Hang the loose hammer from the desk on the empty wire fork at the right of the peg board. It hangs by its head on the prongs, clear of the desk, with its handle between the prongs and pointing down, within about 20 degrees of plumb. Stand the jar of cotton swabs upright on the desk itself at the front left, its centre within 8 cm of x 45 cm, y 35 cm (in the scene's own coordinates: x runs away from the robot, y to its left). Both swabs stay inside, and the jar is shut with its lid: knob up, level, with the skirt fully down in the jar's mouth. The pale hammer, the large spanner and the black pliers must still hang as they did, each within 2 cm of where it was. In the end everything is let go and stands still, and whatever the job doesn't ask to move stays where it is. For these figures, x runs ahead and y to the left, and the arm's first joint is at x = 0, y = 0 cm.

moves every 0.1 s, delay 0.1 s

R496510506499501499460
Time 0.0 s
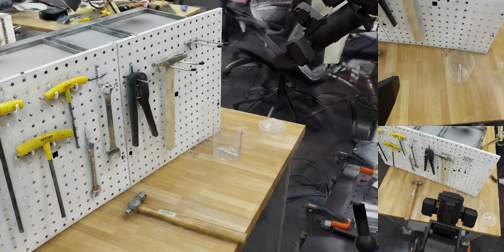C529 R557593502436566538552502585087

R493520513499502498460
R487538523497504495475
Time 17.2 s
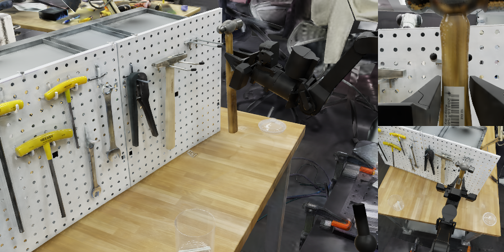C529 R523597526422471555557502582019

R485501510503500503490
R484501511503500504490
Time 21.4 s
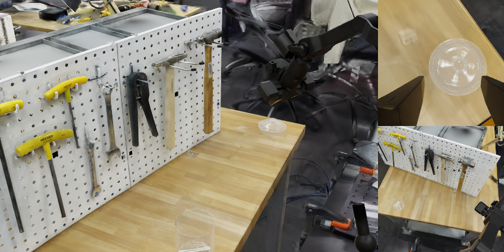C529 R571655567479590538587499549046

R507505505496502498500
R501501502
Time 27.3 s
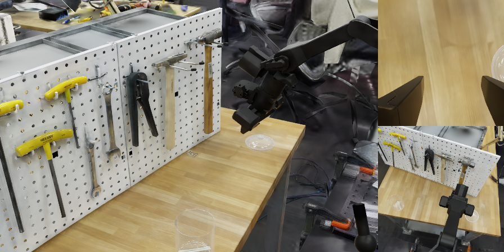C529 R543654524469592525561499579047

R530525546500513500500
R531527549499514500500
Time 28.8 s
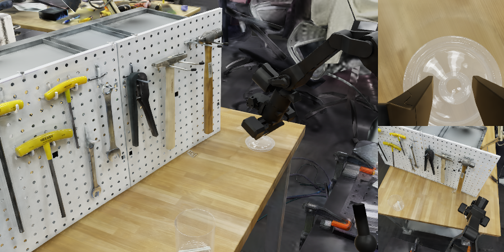C529 R555674548474592530576500565017

R500500500500500500484
R500501500500500500484
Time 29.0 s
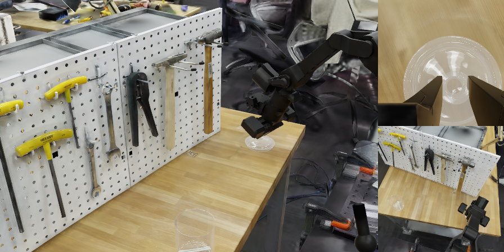C529 R555674548474592530576500565017

R501500500500501500484
R497490495
R496480492
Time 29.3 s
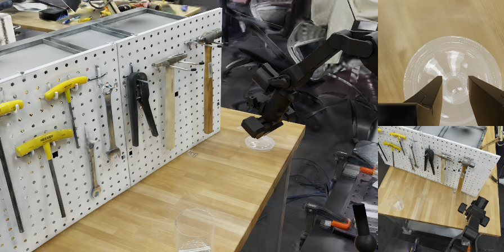C529 R555674547474592530576500565017

R489468479500497500490
R484461469500494501490
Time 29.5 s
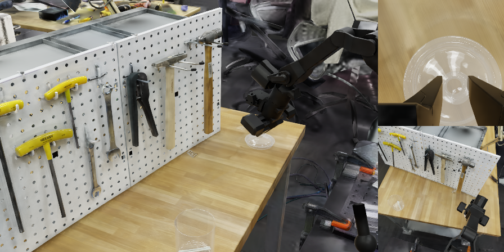C529 R553668544474592530575500566017

R476468454500489501490
R471478447500486500490
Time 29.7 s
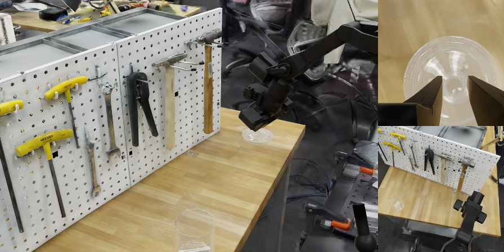C529 R549660536472592528571500571017

R469484442500484500490
R469484441500483500490
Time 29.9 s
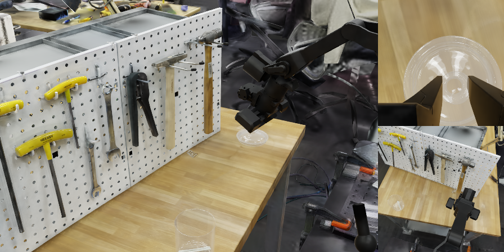C529 R542657524469592524562500578017

R470484442500483500490
R469485441500482500490
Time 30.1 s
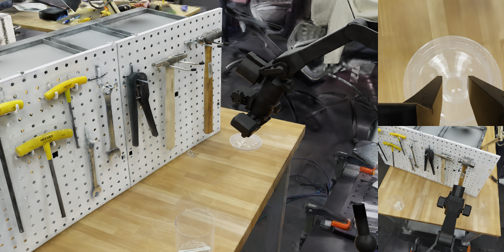C529 R537654512466592520552500585017

R468486442500483500490
R468487442500483501490
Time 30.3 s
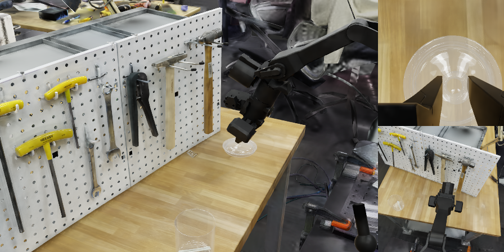C529 R531651501464592516541500591017

R469488442500483501490
R469489441500484500490
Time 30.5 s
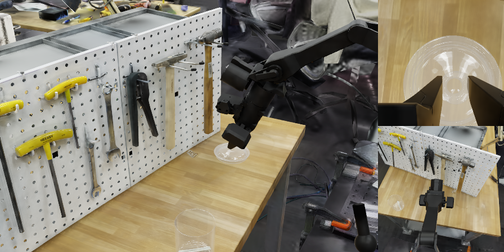C529 R524649489462592511530501595017

R469489441500484500490
R468490440501484500490
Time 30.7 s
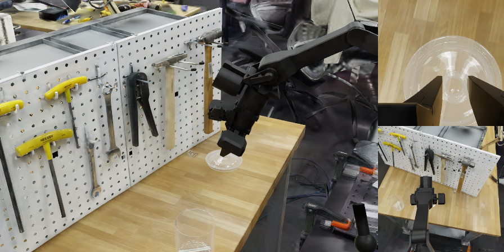C529 R518647476461592507519501598017

R469491442500486500490
R470492445500487500490
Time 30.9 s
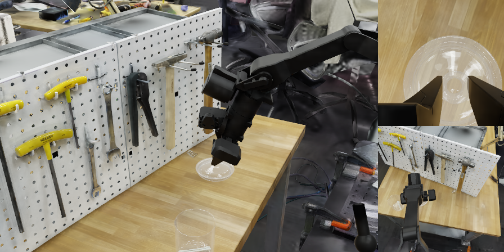C529 R512645465461592503508501600017

R475493453500489501490
R478493460500491501490
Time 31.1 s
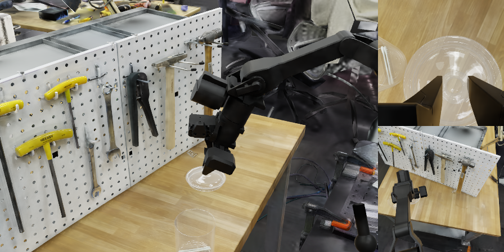C529 R507644454460592499500501600017

R485496473500494500490
R490497481500496500490
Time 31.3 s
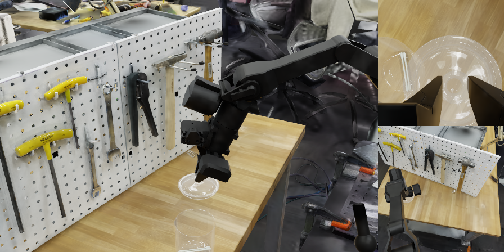C529 R504643448460592498495501600017

R495499492
R498499498
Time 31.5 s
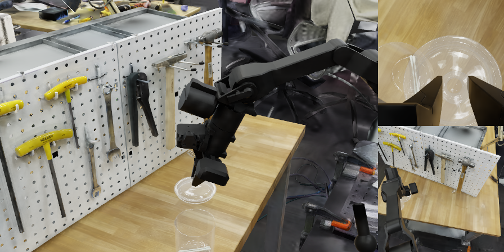C529 R503643446461592497493501600017

hold
hold
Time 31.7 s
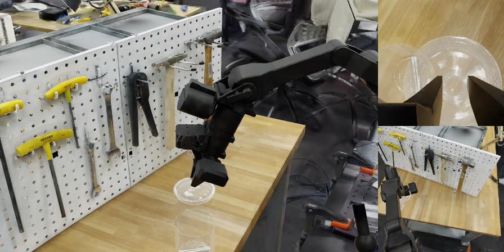C529 R503644446461592497494501600017

hold
hold
R499498499
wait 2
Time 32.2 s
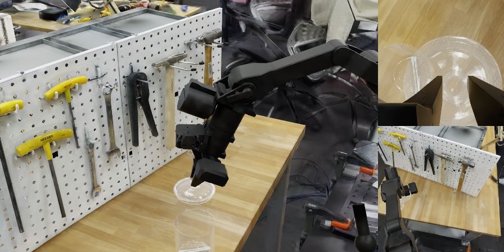C529 R503643446460592497494501600017

hold
hold
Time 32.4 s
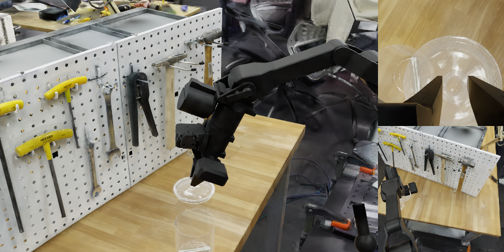C529 R503643446460592497494501600017

hold
R501502490500498500490
R501503480500496500490
R501503470500494500490
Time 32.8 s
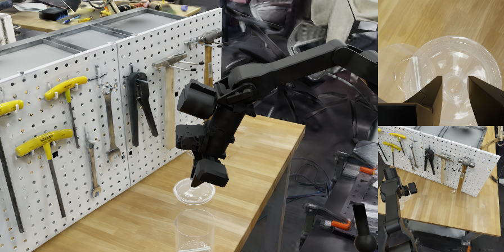C529 R503644443461592496491500600017

R500502466500493500490
R500506471500494500490
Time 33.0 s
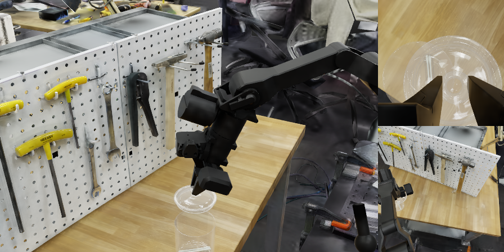C529 R503645436461592494486500599017

R499509476500495500490
R499512488
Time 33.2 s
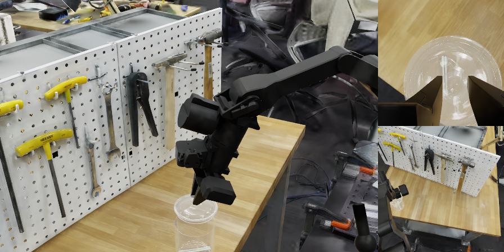C529 R503646431461592493482500598017

R500513495
R500511500
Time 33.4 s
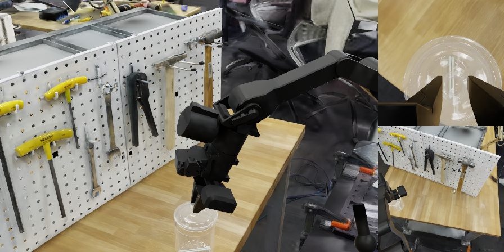C529 R503649430461592492481500598017

R499510500
R499509500
